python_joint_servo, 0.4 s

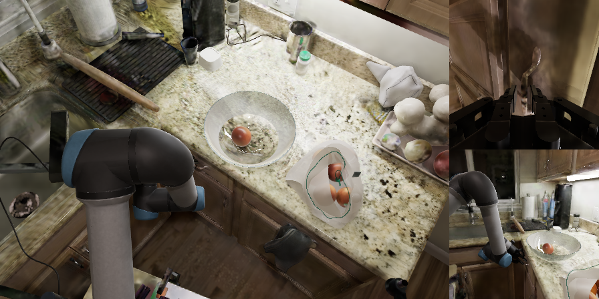R joints -156 -37 118 -201 -123 -56, 544 236 -118, 60 -34 -72, 70 -20 68, 19. Camera 20 -93 1010, 48 18 -86, 36 -93 0
arm.servo_j([-2.729, -0.642, 2.052, -3.504, -2.155, -0.982])
arm.gripper.move(0.019)

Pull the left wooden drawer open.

arm.servo_j([-2.742, -0.630, 2.045, -3.512, -2.151, -0.987])
